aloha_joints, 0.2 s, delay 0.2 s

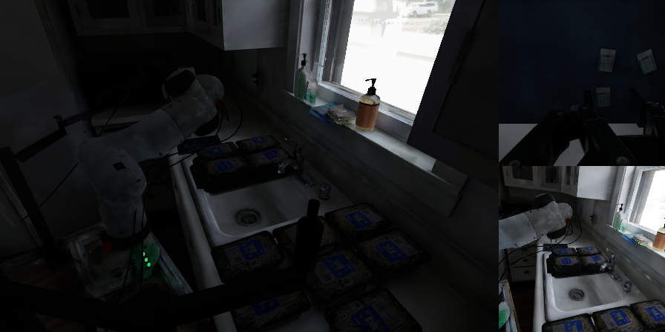R joints 4 70 70 -76 -67 105 4, 507 531 52, 1 2 -100, -94 33 -1, 40. Camera -92 -675 673, 54 66 -53, 78 -63 0
[0.066, 1.227, 1.221, -1.334, -1.165, 1.826, 0.072, 0.45]

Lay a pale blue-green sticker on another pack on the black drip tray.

[0.138, 1.271, 1.199, -1.222, -1.164, 1.794, 0.029, 0.45]
